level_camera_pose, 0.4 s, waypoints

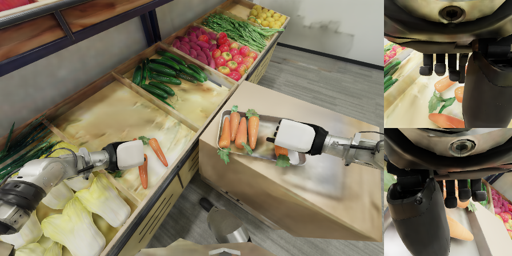R 307 460 260, 11 91 40, -96 0 27, 64, tips -29 72 187, -27 150 197, -32 92 126, -46 99 117, -68 102 119. L -258 501 214, -25 97 5, -94 -23 -24, 70, tips -66 -64 183, -69 -151 190, -57 -90 120, -70 -97 107, -91 -102 104. Camera 830, -3 81 58, 100 4 0
R577615315511591540404500527064t500500500i500500500m500500500r500500500l500500500 L436625303475597505406477476070t500500500i500500500m500500500r500500500l500500500

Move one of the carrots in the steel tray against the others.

R576617314511591539404500526033t500509497i502483496 L436625303475597505406477476069i500499500
